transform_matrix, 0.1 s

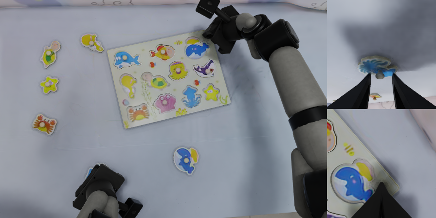R 580 -227 19, 26 44 -86, 87 -50 1, 0. L 212 87 21, 26 32 -91, -78 62 0, 32. Camera 292 -55 620, 14 -6 -99, -5 -100 6
right matrix: 0.426 0.866 0.261 0.580 0.749 -0.500 0.435 -0.227 0.508 0.010 -0.861 0.019; gripper: 0.000
left matrix: -0.567 -0.783 0.255 0.212 -0.715 0.622 0.321 0.087 -0.410 -0.001 -0.912 0.021; gripper: 0.032

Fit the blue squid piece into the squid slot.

left matrix: -0.569 -0.779 0.262 0.212 -0.715 0.626 0.311 0.086 -0.406 -0.010 -0.914 0.019
